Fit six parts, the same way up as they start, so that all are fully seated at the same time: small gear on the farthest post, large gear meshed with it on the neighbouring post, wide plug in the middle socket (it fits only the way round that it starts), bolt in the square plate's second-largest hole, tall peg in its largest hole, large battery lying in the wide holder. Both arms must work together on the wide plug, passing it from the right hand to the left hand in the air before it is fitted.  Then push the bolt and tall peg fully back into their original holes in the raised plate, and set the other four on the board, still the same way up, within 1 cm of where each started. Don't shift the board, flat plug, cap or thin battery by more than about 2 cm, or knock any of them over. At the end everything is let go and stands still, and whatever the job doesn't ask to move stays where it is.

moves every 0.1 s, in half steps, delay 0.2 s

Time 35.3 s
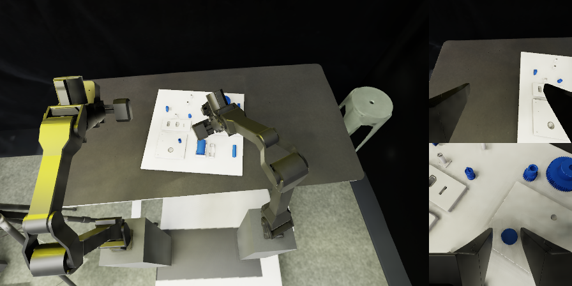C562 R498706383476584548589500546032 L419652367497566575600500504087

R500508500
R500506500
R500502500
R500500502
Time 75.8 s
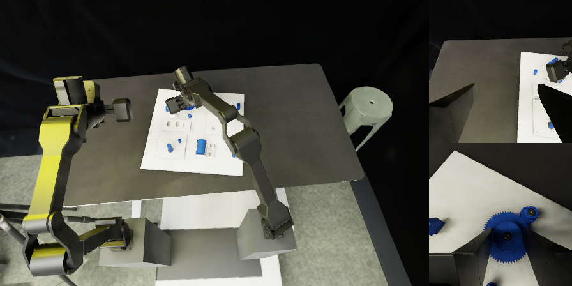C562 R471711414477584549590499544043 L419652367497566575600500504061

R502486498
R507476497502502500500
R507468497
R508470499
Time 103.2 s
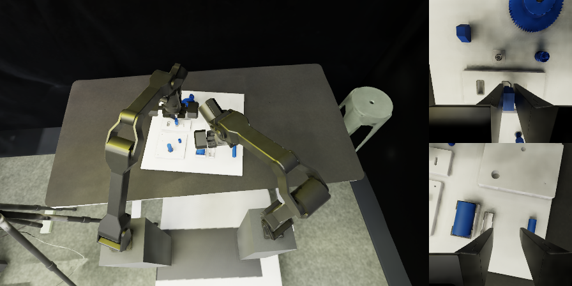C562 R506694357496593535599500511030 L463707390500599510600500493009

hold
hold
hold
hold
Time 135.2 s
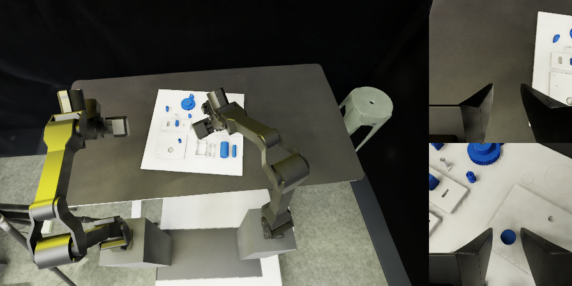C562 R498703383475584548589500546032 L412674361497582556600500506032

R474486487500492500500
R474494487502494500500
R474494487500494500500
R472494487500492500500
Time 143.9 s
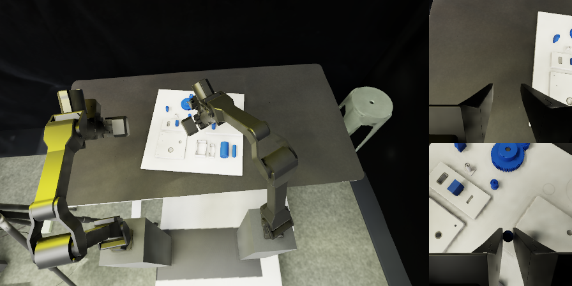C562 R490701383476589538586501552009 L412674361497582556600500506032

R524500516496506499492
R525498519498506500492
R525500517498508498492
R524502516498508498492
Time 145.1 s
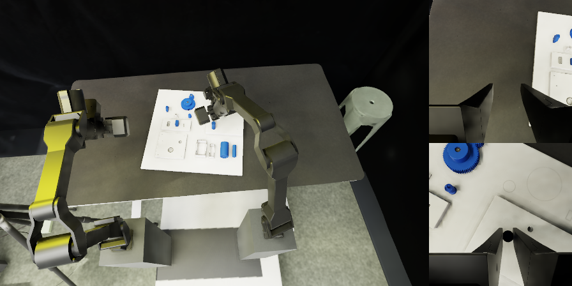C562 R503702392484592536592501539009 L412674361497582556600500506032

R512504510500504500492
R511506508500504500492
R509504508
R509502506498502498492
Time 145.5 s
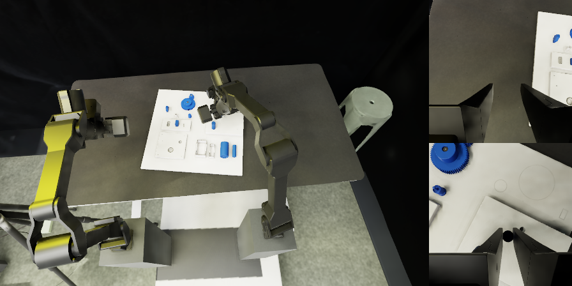C562 R505703393485592536593501537009 L412674361497582556600500506032

R509502506
R509500506500504500492
R507502505
R505502505
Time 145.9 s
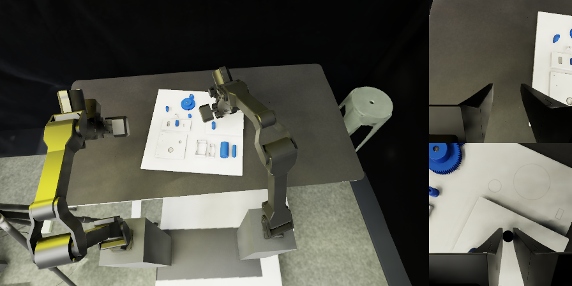C562 R507704394486593535593500536009 L412674361497582556600500506032

R507502505
R507502505500502500492
R507502505
R507502505498502500492
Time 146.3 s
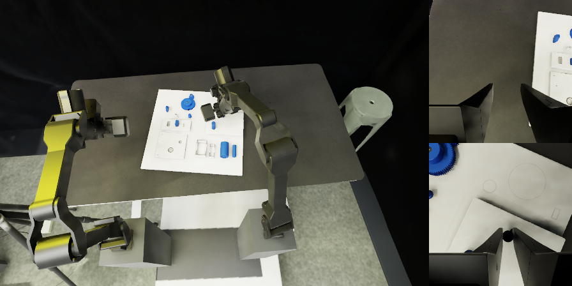C562 R509704395487593535594501534009 L412674361497582556600500506032

R505502505
R507502505500504500492
R507502505
R504500503
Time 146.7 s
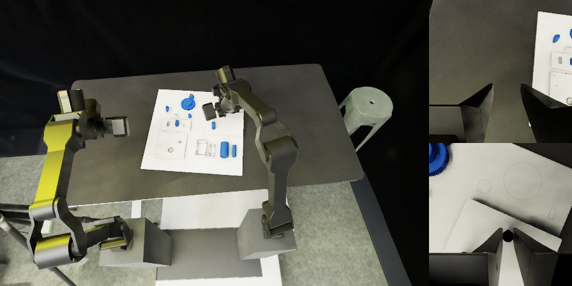C562 R510705396487593535594501533009 L412674361497582556600500506032

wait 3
R500504502
R500506502
R500504502
R502504500
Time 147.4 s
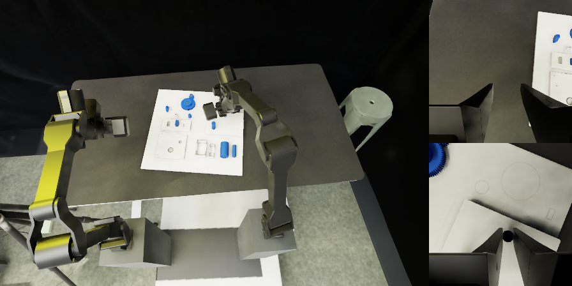C562 R511705397488593535595501532009 L412674361497582556600500506032

R502504500
R500504502
hold
R500504502
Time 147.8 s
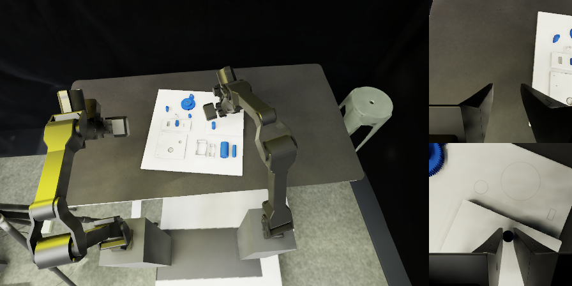C562 R511706397487593535595501532009 L412674361497582556600500506032

R500504502
R500502500502500500492
R500500500508500501492
R500500500511500504492
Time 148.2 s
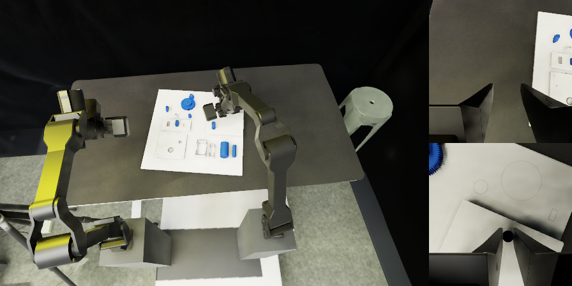C562 R511707397487593535595501532009 L412674361497582556600500506032

R500500500511500504492
R500498498513500504492
R502498498515500505492
R500500498515500505492
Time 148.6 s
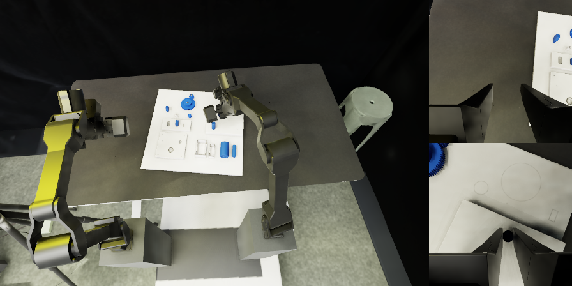C562 R511708397486590541595500532009 L412674361497582556600500506032

R500502498511500504492
R500502498509500504492
R500504500506500501492
R500506500
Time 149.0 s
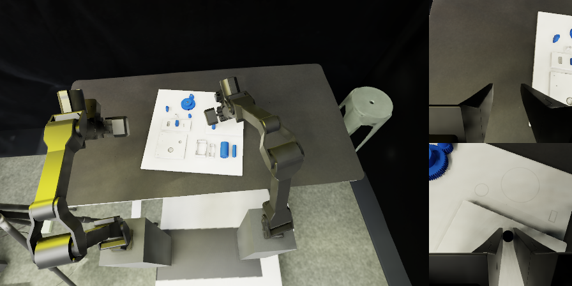C562 R511708397483585549595500532009 L412674361497582556600500506032

R500506500
R500508500
R500506502
hold
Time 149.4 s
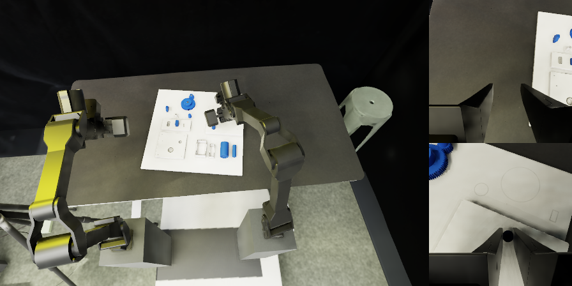C562 R511709396483584551595500532009 L412674361497582556600500506032

hold
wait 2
R500500500500500500540
R500500500500500500540
R500500500500500500534
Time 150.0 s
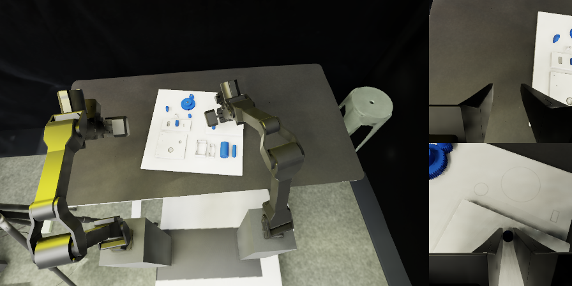C562 R511709397483584551595500532012 L412674361497582556600500506032

R500498500500500500513
R500478500
R498456502
R487462506
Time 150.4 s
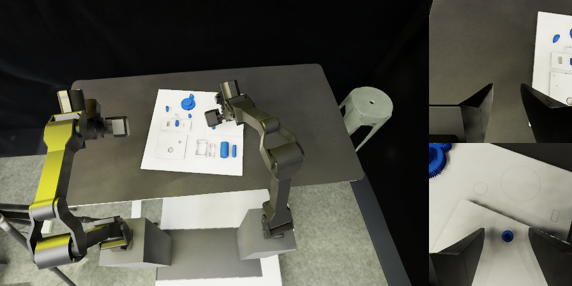C562 R511709397483584551595500532050 L412674361497582556600500506032

R478478508500498500500
R474488510
R474488510500496500500
R476488512
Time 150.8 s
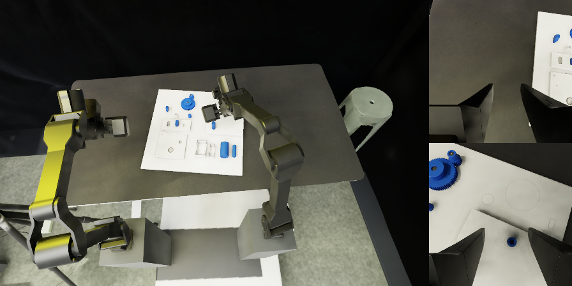C562 R508703398482584551594500533050 L412674361497582556600500506032

R482492509
R480496509
R476496510500498500500
R474496512
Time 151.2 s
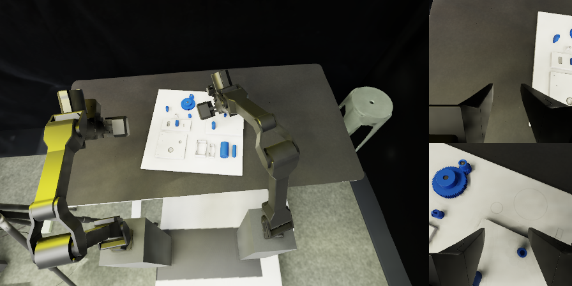C562 R503702400482584551594500535050 L412674361497582556600500506032

R474494512500496500500
R474496512
R474496512
R474496510500498500500
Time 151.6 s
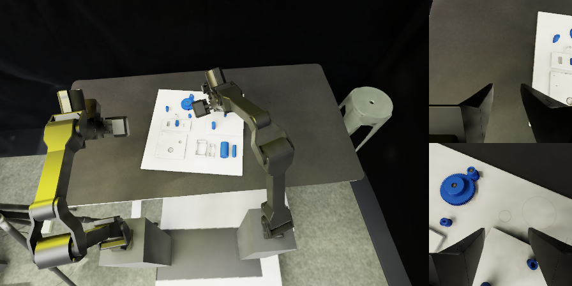C562 R498701402481584550593499536050 L412674361497582556600500506032

R476496512
R474498512500496502500
R473498514
R474498512
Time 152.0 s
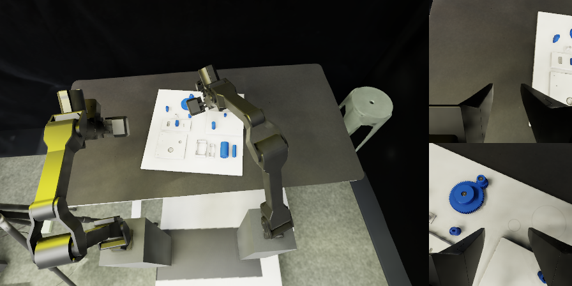C562 R493701405480584550593499537050 L412674361497582556600500506032

R474500512500498500500
R472498511
R476498512500498500500
R476500512500498500500
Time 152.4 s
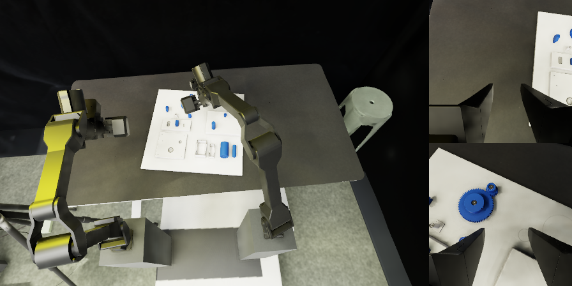C562 R488701407479584549592500539050 L412674361497582556600500506032

R474504512500496500500
R474504512
R472502511
R474502512500498500500
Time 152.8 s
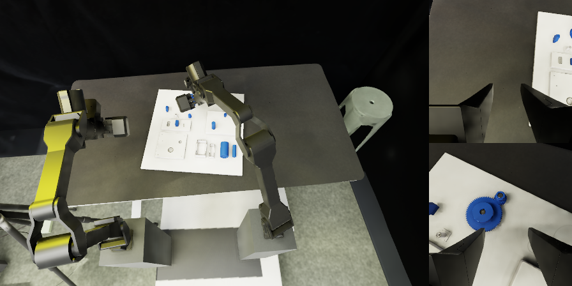C562 R483702410478584549591500541050 L412674361497582556600500506032

R476502512
R480502511500498500500
R482506509
R484508507502498500500
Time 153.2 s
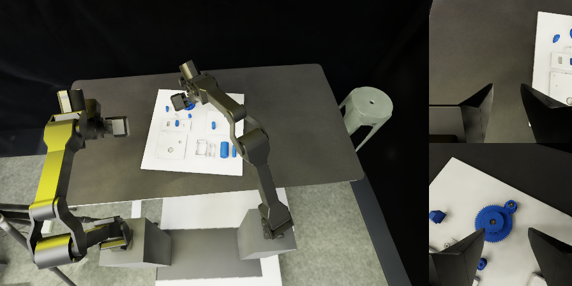C562 R477703412478584549591500542050 L412674361497582556600500506032

R485508505
R487506506
R487506506
R489508504498498500500
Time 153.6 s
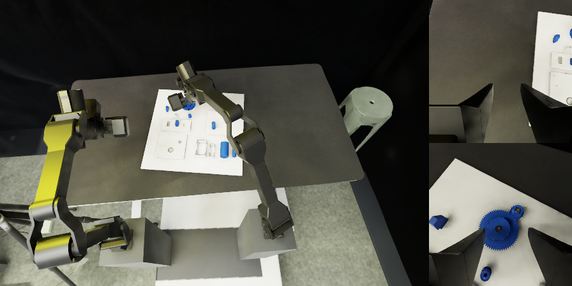C562 R474705413477584549590500543050 L412674361497582556600500506032

R491504505
R491504505
R493502503
R496506501
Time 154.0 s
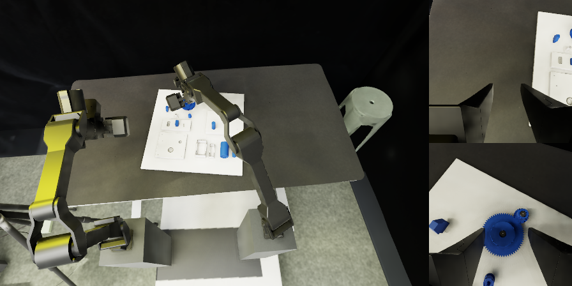C562 R472706414477584548590500543050 L412674361497582556600500506032

R498508500
R498510500
R500508500
R500508500
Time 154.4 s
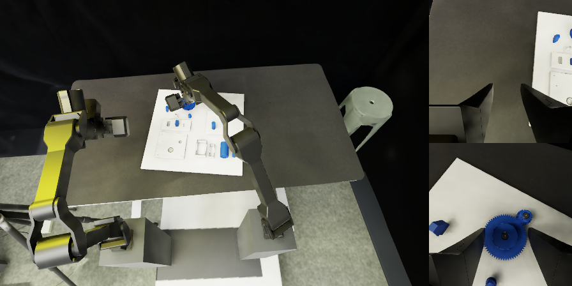C562 R472707415477584548590500544050 L412674361497582556600500506032

R500508500
R500510500
R500510500
R500510500
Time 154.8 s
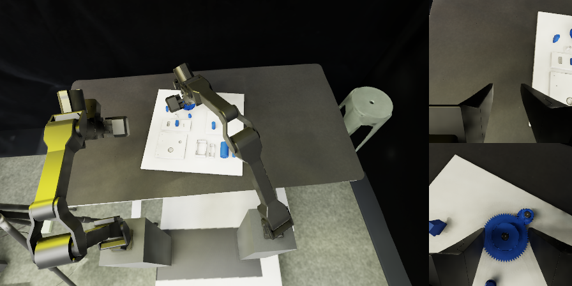C562 R472709415477584548590500544050 L412674361497582556600500506032

R500508500
hold
hold
hold
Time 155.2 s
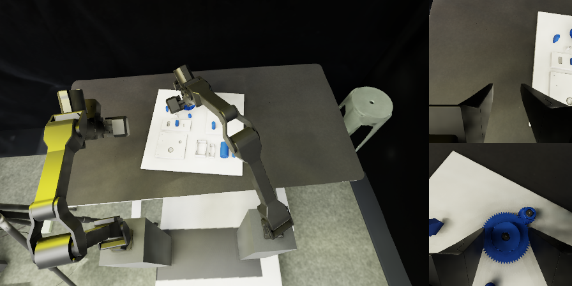C562 R472711415477584548590500544050 L412674361497582556600500506032

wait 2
R500500500502498500495
R500500500502500500495
R498500498500500500493
R500500500500500500493
R500498500500498500495
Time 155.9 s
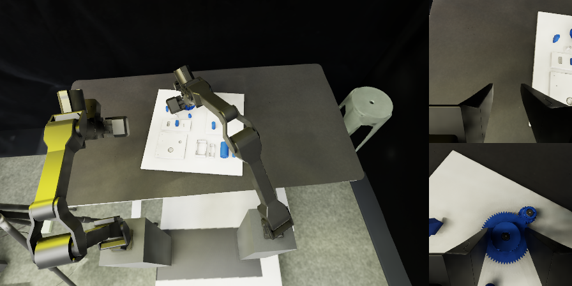C562 R472711414477584549590500544042 L412674361497582556600500506032

R500500500500500500493
R498500500500500500493
R500500500500500500493
R500498500500500500493
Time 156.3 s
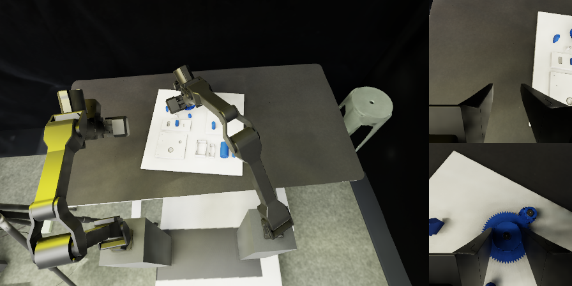C562 R471711414477584549590500544032 L412674361497582556600500506032

R500500500500500500495
R500502500500500500507
hold
hold
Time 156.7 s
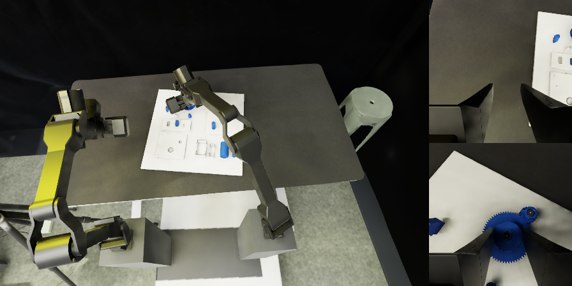C562 R471711414477584549590500544031 L412674361497582556600500506032

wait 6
R500482500500500500490
R502464498
R512456500
R524454502502502500484
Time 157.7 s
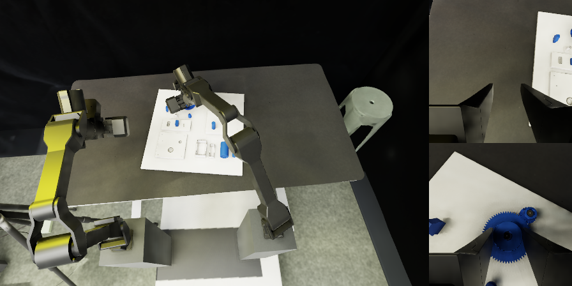C562 R471709414477584548590500544030 L412674361497582556600500506032

R530470501500504500492
R530488501500504500492
R530496503500504500492
R530494503
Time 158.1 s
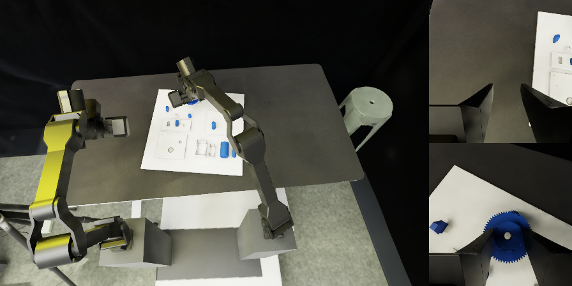C562 R476702415478584549591500542029 L412674361497582556600500506032

R530492503500504500490
R530492501
R524496502500504500490
R522498502
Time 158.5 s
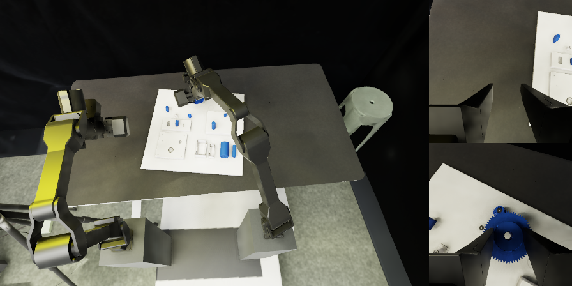C562 R482701415479584549592500540029 L412674361497582556600500506032

R528500503500504500490
R530502503
R532500504500504498490
R530500503500504500490
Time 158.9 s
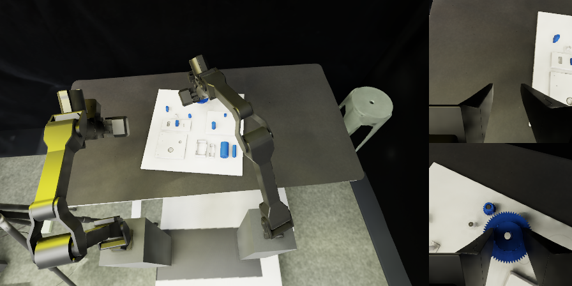C562 R487701415480585550593500538029 L412674361497582556600500506032

R530500501500504500490
R530500501502504500490
R522500502
R524500504500504500490
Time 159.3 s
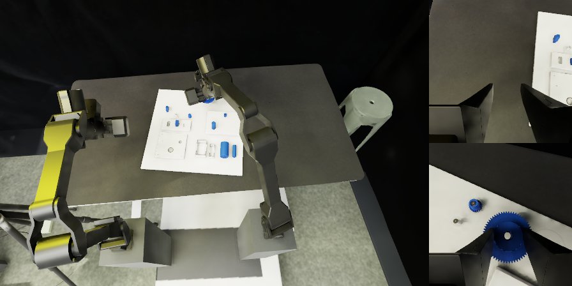C562 R493701416481585550594500535029 L412674361497582556600500506032

R526502503
R530506501500504500490
R530506503
R528504503500504500490
